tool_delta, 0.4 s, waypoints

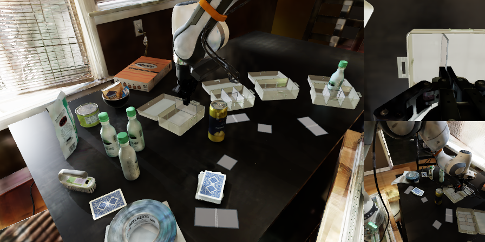R 2 465 741, -2 100 4, -63 2 -78, 5. Camera 546, -2 60 80, 100 3 0

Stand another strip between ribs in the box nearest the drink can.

R498498501501500500495
